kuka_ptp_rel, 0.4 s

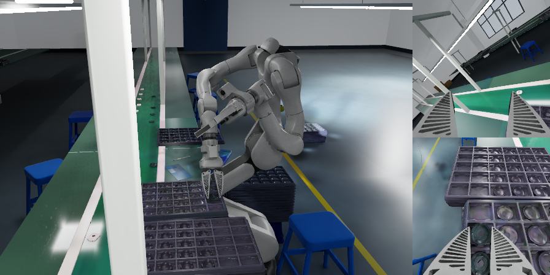R joints -13 9 -101 -78 73 -45 0, 318 355 86, -1 55 -84, 100 1 0, 41. L joints 100 7 -19 -166 90 71 -67, 370 561 463, 72 66 -20, 43 -66 -61, 119. Camera 496 1720 851, -10 -93 -34, -99 11 0

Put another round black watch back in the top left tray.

R: PTP_REL {A1 -0.62, A2 0.23, A3 -0.69, A4 0.89, A5 -0.71, A6 0.83, A7 0.45}
R: GRIP(35.8)
